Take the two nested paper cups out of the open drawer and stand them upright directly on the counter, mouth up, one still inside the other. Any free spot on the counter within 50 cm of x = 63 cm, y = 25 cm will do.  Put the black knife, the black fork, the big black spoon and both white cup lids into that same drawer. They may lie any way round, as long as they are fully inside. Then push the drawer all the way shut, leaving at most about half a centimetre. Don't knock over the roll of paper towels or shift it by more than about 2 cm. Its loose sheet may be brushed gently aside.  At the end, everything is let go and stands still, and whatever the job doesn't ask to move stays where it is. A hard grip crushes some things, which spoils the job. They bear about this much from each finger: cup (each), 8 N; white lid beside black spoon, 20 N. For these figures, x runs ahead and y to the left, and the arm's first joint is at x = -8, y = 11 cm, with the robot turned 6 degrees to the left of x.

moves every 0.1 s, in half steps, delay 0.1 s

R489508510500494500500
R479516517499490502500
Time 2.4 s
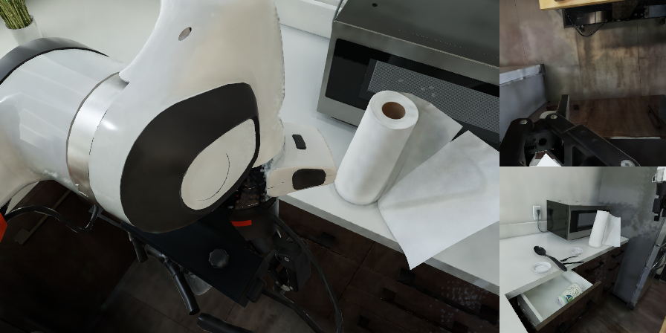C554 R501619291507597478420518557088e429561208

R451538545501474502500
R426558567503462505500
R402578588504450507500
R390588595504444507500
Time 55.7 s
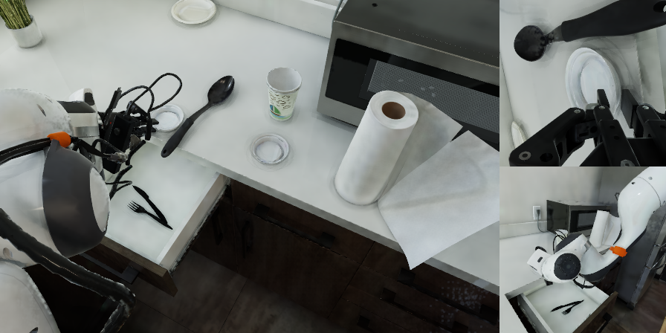C554 R438692421558558557459581459019e436584295

R504512501498500501488
R501506502
hold
hold
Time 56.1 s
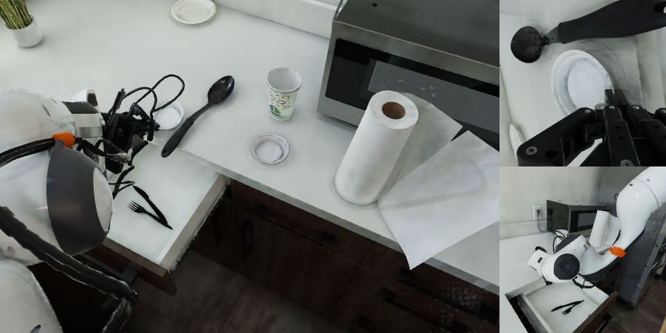C554 R439693421558559556458581458006e437585296

R497502497
R497502497
R497490497
R497476497
R497460497
R499446496
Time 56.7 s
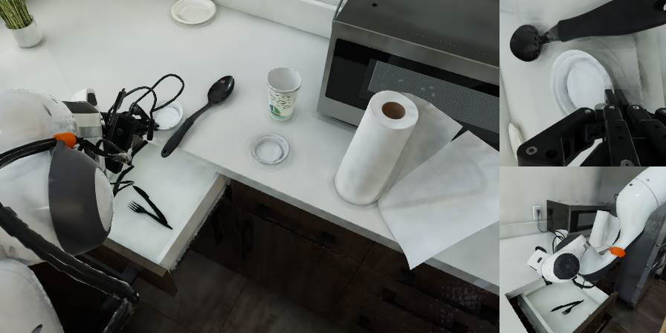C554 R438693421558559556458581458006e437585296

R492428483492500508500
R484416469484502514500
R483418464483502516500
R483428462484502514500
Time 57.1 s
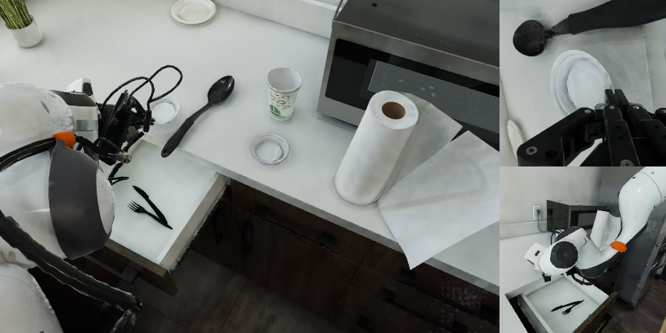C554 R436687421555564554455577455006e438582294

R493452465489500510500
R499474467492500506500
R504486468
R506492469
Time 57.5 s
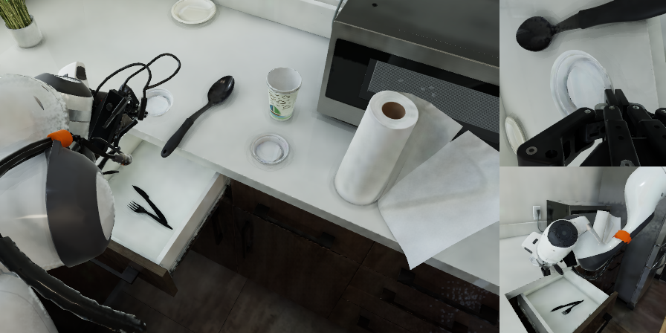C554 R433681421551569551451573451006e440579291

R506488471
R505486472
R504484476
R505486483
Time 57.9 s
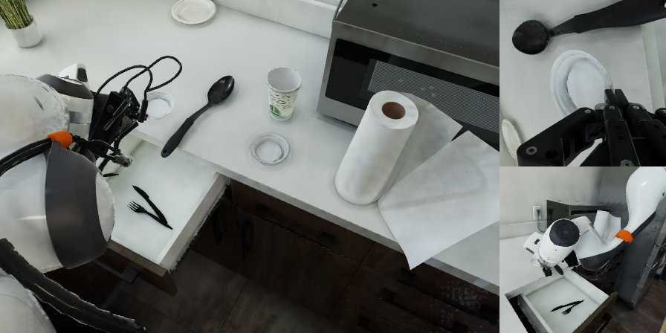C554 R434681419551570550451572451006e440578290

R503492490
R503498497
hold
R501504504
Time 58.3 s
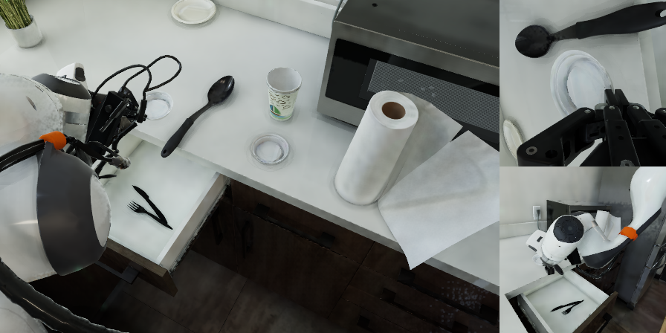C554 R434679416551570550451571450006e441576288

R501504504
R500502506
R500502506
R500502506
R498502506
R498502506
R498502506
R487506494500496500500
R476508481500492500500
R449522449498484501500
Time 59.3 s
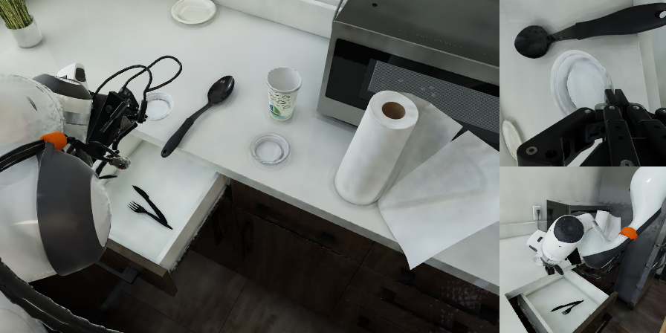C554 R434679416550570550451571450006e440576288

R427532418496474501500
R412546394496468501500
R408552378498468501500
R421570386499470502500
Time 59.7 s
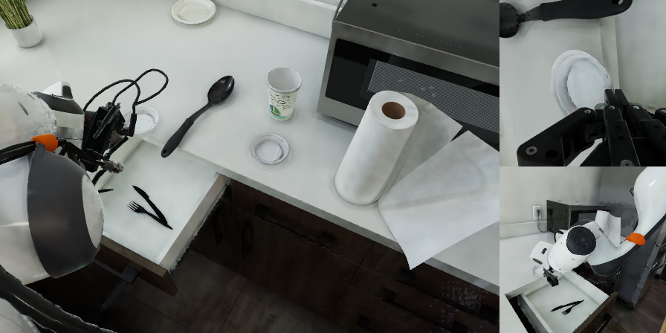C554 R423687408542573553456568441006e439574286

R434584399499474502500
R462594440499480502500
R483600477501486502500
R506598522501492502500
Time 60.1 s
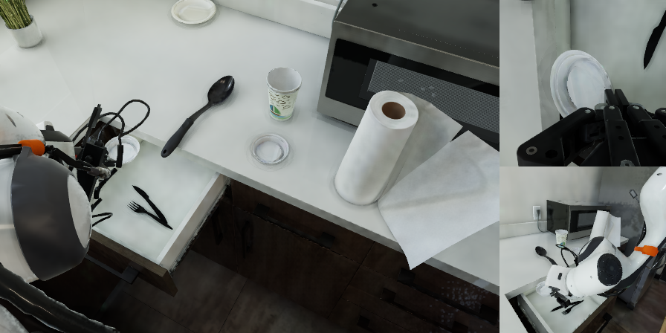C554 R413700395534575557464566434006e438574286

R521600551503496503500
R527594578
R530592591505498503500
R526588590505498503500
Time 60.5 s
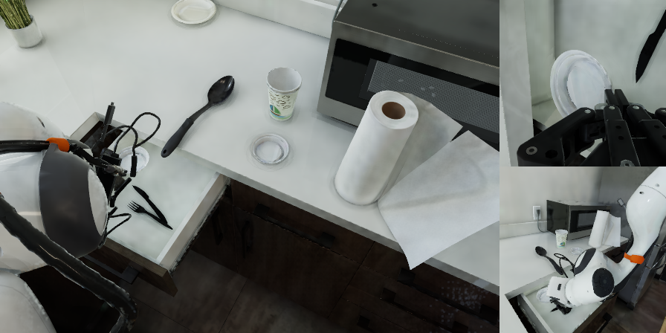C554 R417714398533576557466565432006e438582293

R522584587505498503500
R513568574505500503500
R508554562505500503500
R501538550506498502500
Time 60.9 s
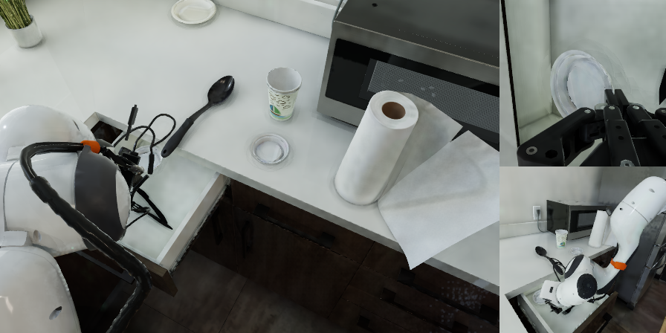C554 R422725408533576556465565432006e439592302

R501528544506498502500
R498518532506496502500
R496510524
R495506517504498501520
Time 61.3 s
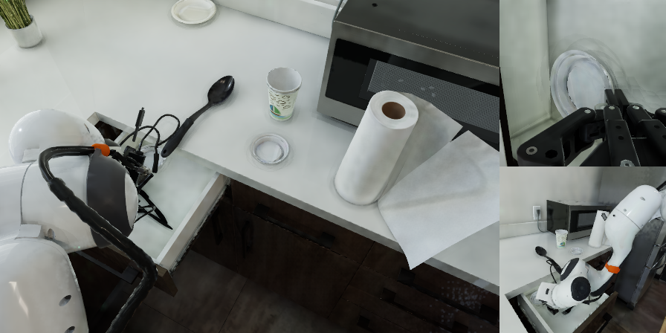C554 R423729412532576557465565433006e439597305

R496502514504498501520
R497502512504498501517
R495502509504498501507
R496504507
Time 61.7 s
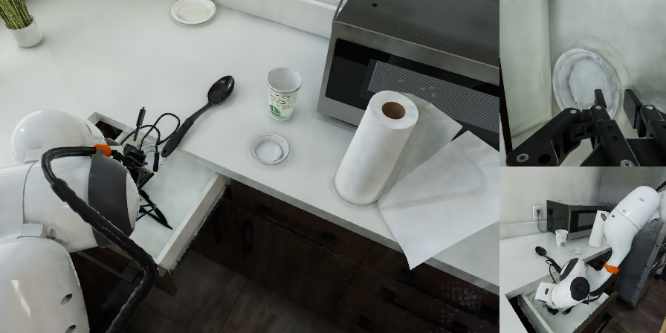C554 R423729413532575558466566433026e439598305

R497504505
R499502504
hold
hold
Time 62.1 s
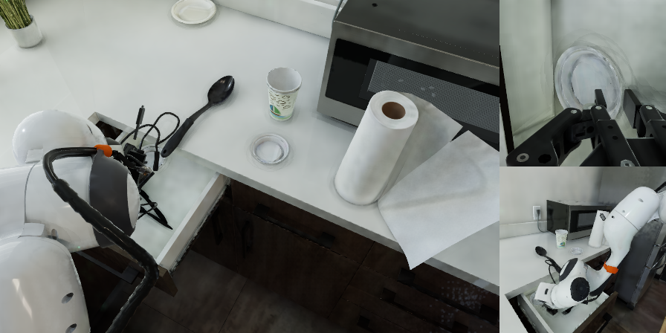C554 R422729414531575559466567434026e439599306

hold
R499502498
R499502498
R499502498
R499502498
R499502498
R499502498
R499502498
R494494484
R487486472
R477462455
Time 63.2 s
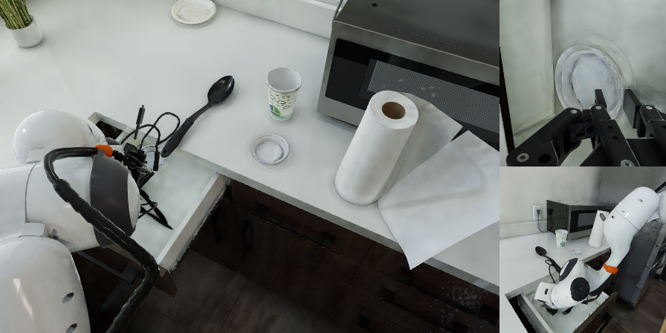C554 R422729414531575559465567434025e439598305

R471436436
R478394422
R490354414502504494500
R536336404505514491500
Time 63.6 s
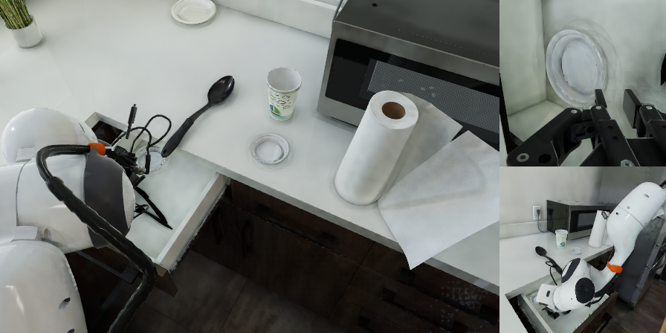C554 R416725409528576559465565433025e439593302

R578334393506520487500
R623350380507526483500
R654368373507530483500
R675382379508534486500
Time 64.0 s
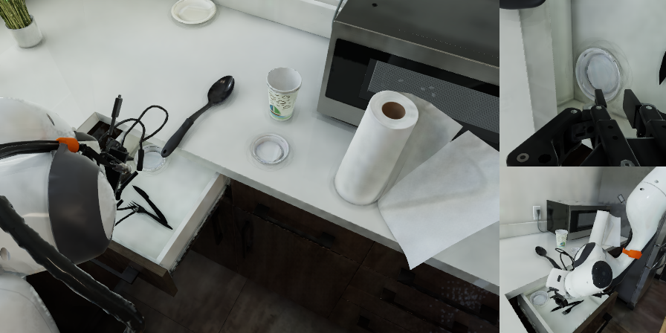C554 R422706400534573560463569438025e441578290

R685390388508536486500
R690398408510536486500
R690404425512536487500
R691416445511534489500
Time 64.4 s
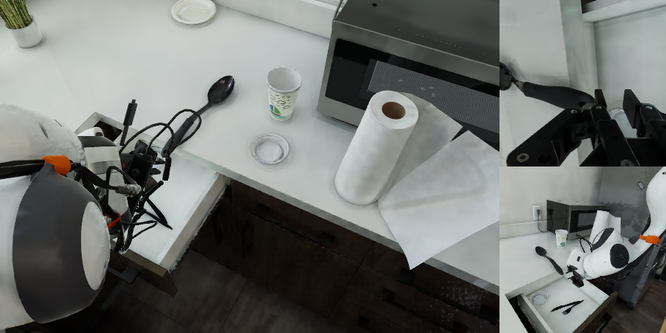C554 R448693389547568556458573446025e446567277

R690424462511532489500
R688436478511530489500
R683446489511528489500
R654468504511522490500
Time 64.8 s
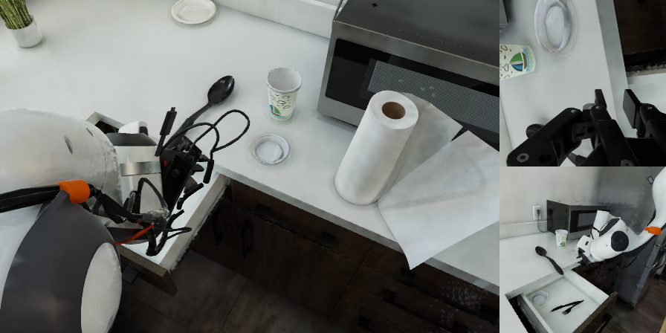C554 R476685385558564550453577456025e451563271

R627486520510516492500
R584502527507510496500
R554514529505506497500
R527510524
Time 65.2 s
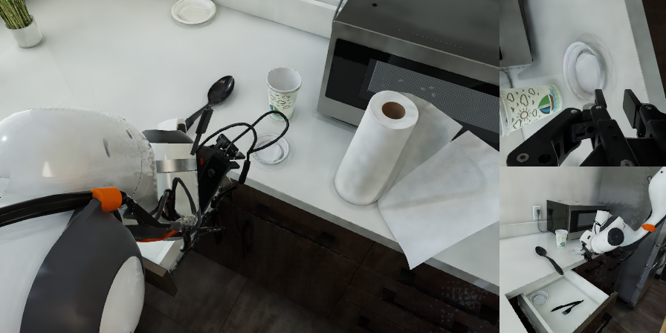C554 R495684386565560548453580463025e454565272

R514502518
R509492513
R508486508
R507484506
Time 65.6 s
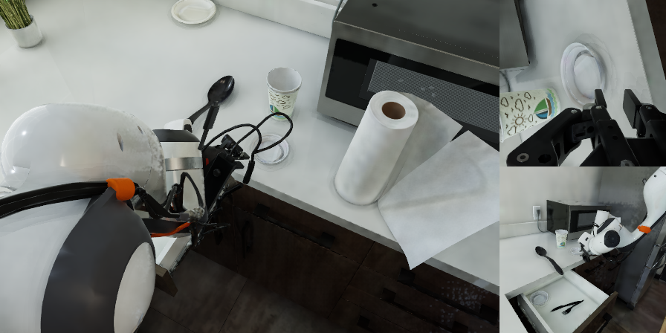C554 R497687388565560547453580463025e455567276

R507484504
R506486502
R504490499
R501492498
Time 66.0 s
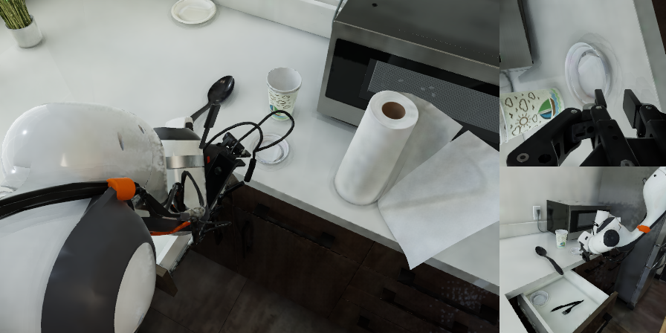C554 R498686389565559547453581464025e455567276

R497494497
R497494497
R497494497
R499494498
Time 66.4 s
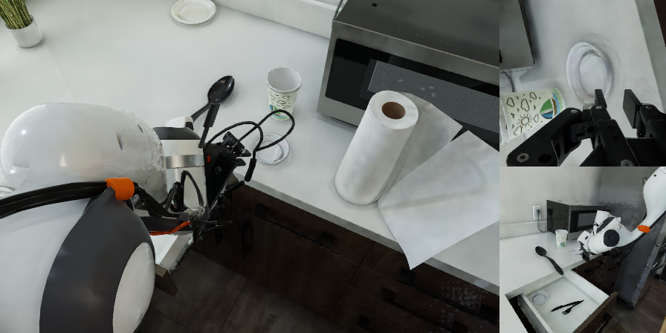C554 R498685389565559548453581465025e455567276

R499496496
R500500494
R500502494
R500502494
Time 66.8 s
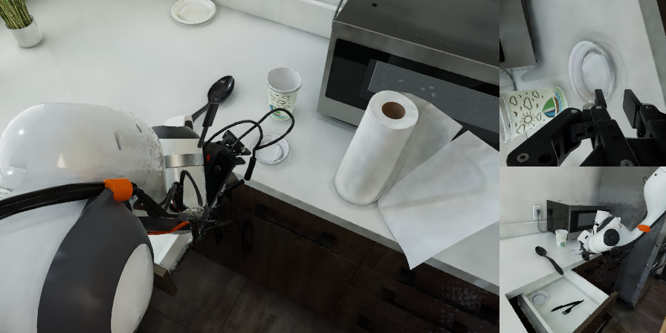C554 R498685389565559548453581465025e455566275

R500502494
R499502496
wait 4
R509510505500500500495
R518520511500500500495
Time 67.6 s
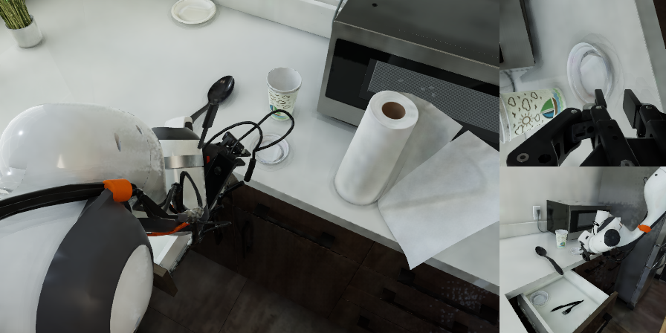C554 R498685389565559548453581465025e455566275

R528530518
R533540525
R535544532
R533544540
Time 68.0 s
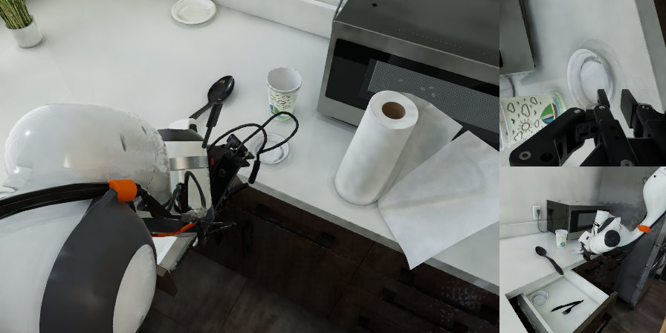C554 R501686388566558548454581464020e456567276

R528540541
R525534540
R521530537
R520526534
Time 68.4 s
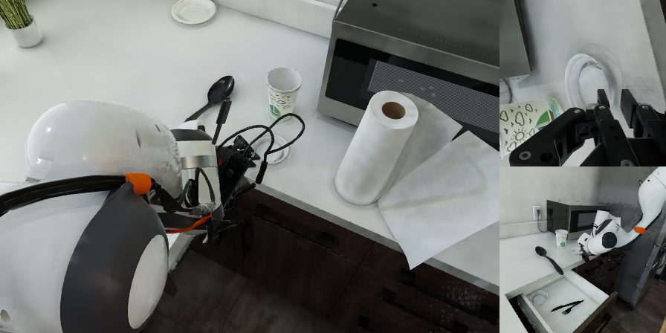C554 R504690390566559547454581464020e457569280

R516524531
R513520528
R510518525
R506518522
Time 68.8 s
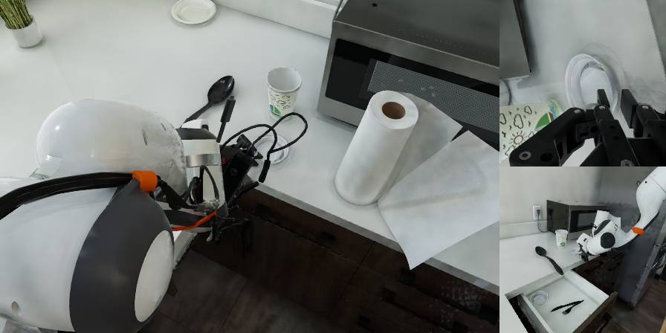C554 R505691392566559547453581464020e458571281

R507518520499498502486
R507518520499498502486
R507516519499500502489
R505512514
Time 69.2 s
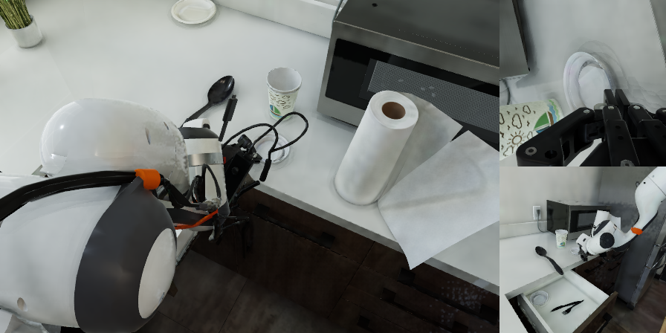C554 R506691393565559548453581464007e458571282

R500508508
R497502503
R496498499
R497498497
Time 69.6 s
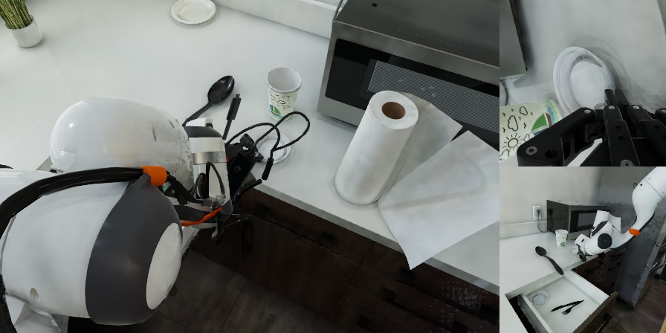C554 R507693395565559548453581464006e459573284

R499484496
R499472496
R498456493
R496444491
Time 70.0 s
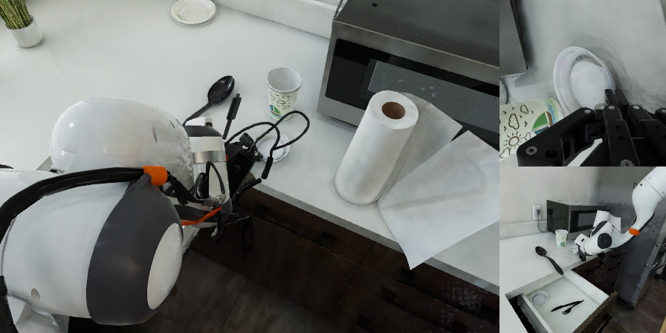C554 R506693396565559548453581465006e459573284

R485430479492500508500
R473422468485500517500
R471428461483500518500
R473438455483500516500
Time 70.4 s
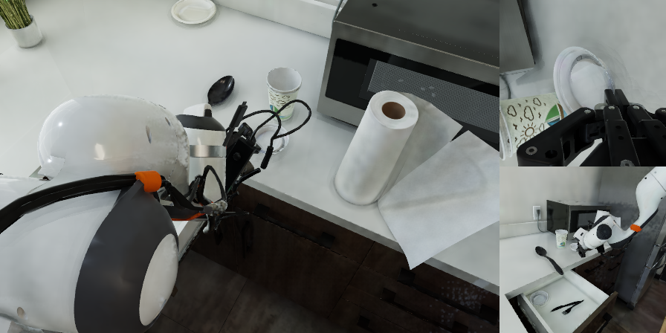C554 R505685397562564546448577463006e459570280

R480460457487498509500
R486480461490498506500
R491494464493500502500
R494498469
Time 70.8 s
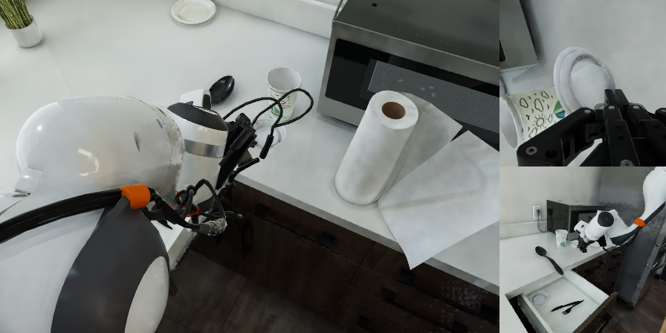C554 R502679395558568544445573459006e458566275

R495498472
R495496474
R496492476
R498492483
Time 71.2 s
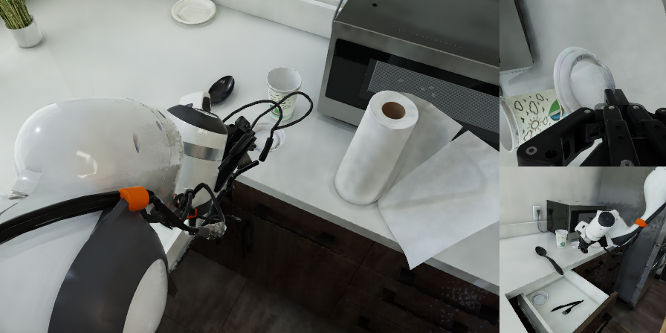C554 R502680393558569543444572458006e458566274

R501492490
R501496496
hold
R501502502
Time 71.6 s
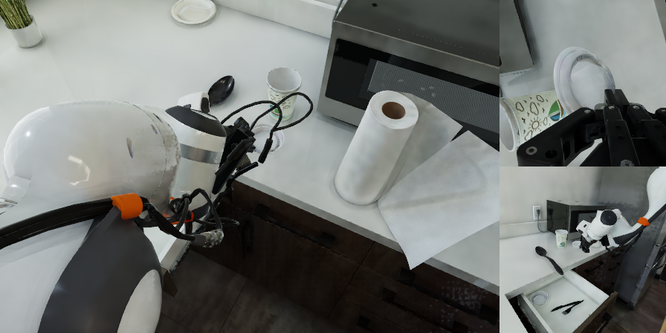C554 R501678391558570542444572458006e458565272

R503504503
R503502503
R503502503
R501502502
R501502502
R501502504
R501504504
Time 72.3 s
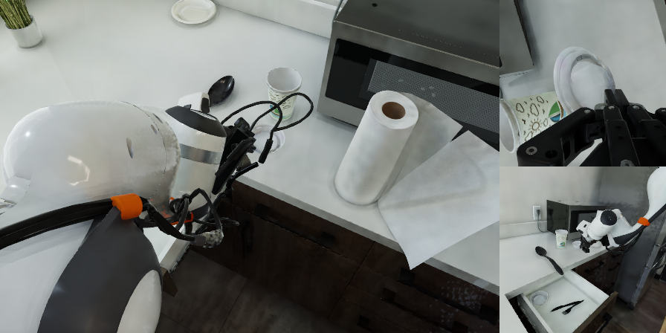C554 R502678391558570542444572458006e458565272

R499504504
R486506498500496500500
R471508494499492502500
R431514478497484503500
R398516462497476503500
R367518446497468505500
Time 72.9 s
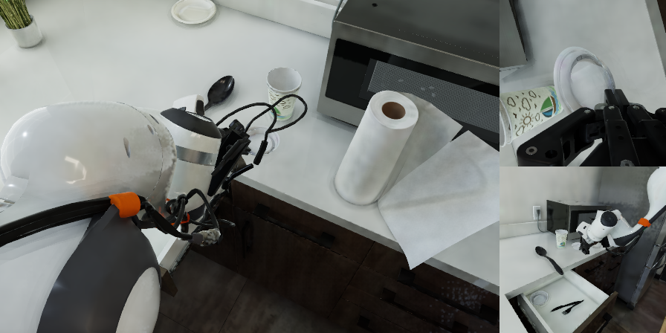C554 R497681390556571543445571455006e457564271

R354514436498466506500
R349514429498466506500
R350514425498466508500
R354524426498466508500
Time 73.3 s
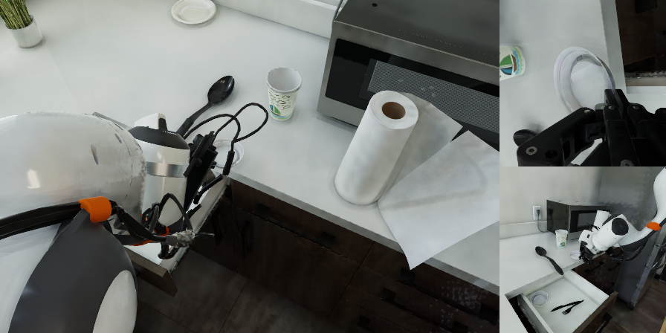C554 R475686383547574549453568443006e453562268

R358532427498468508500
R377550440500472508500
R396566456500476508500
R433580488500482508500
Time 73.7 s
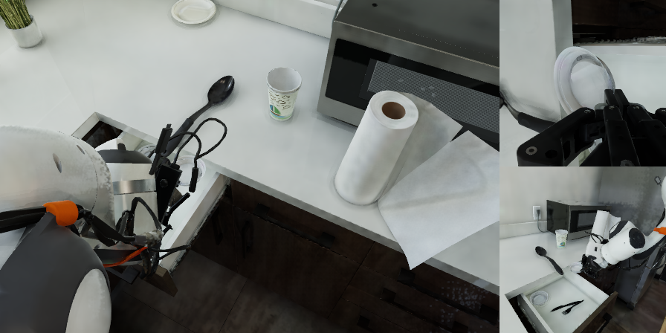C554 R455692374537576554461565435006e450561266

R462594517500486508500
R493602548500492506500
R512604572500494506500
R527602586500498506500
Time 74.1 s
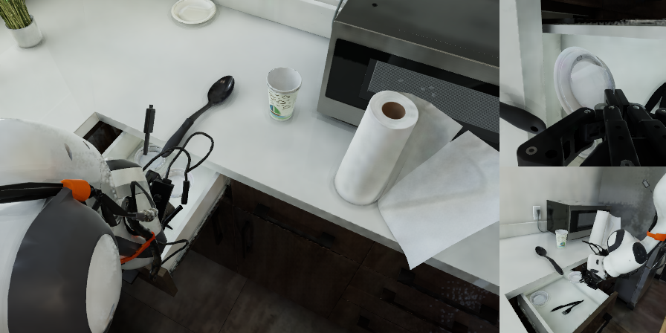C554 R449703374533576556465565432006e450565273

R535602592
R537596586
R534590582
R526574567
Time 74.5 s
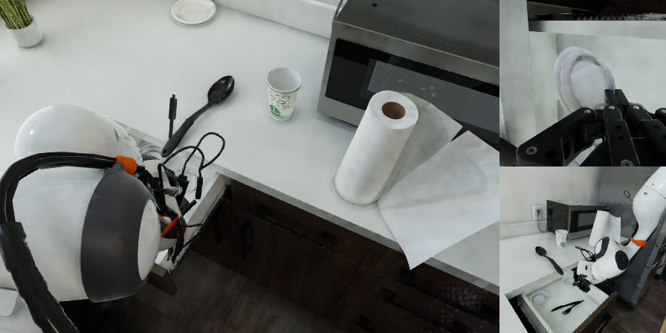C554 R453714383532577555465564432006e453574286

R519560555
R511546542
R510536534
R506524524
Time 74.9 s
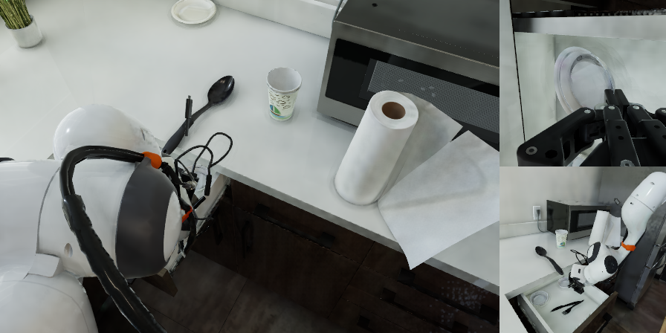C554 R457724391532577555465564432006e456582294

R504516516
R501510511501498504519
R500508506501498502519
R501508504501498502516
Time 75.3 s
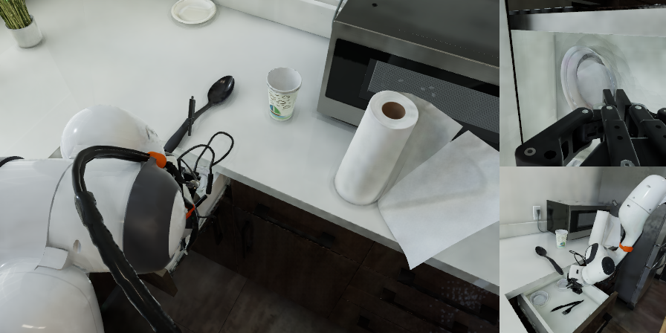C554 R458725393532577555465564432014e456584296

R499508502501498504506
R499506502
R498504501
hold
